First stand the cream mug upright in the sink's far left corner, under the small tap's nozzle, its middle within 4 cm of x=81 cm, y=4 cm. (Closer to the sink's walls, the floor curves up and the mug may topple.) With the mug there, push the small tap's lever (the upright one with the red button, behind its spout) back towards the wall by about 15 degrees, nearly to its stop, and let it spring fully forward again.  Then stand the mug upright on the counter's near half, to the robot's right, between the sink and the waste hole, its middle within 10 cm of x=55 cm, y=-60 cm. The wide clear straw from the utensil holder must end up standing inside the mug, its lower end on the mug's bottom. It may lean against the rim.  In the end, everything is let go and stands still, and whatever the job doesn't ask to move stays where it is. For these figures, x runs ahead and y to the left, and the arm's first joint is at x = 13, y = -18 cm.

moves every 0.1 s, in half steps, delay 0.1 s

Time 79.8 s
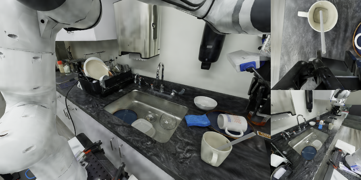C527 R591559316502600502547497588047e471481317

R491486489494502501500
R493498489494502501500
R493498489494502501500
R493498489494502501500
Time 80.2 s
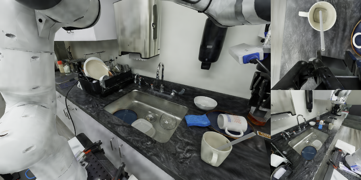C527 R591558316502600501547498588047e470481317

R493498493494504501500
R494498497
R494498501
R494498505
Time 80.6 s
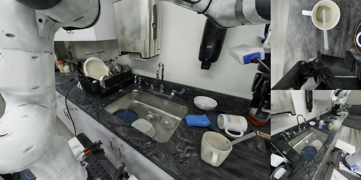C527 R591558314502600499548500588047e470481317

R495498507
R495498507
R494500503
R496502500
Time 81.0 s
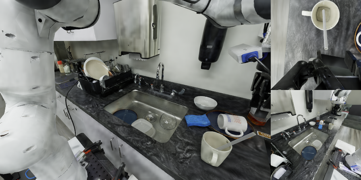C527 R591557315502600498549501587047e470481317

hold
hold
hold
hold
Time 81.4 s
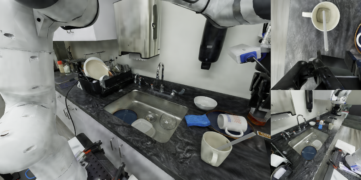C527 R590558315501600499549501587047e470481316

hold
hold
hold
hold
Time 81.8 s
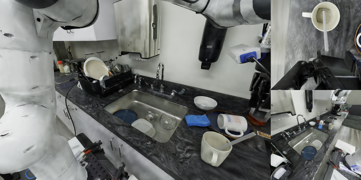C527 R590558315501600499549501587047e470481316

hold
hold
hold
hold
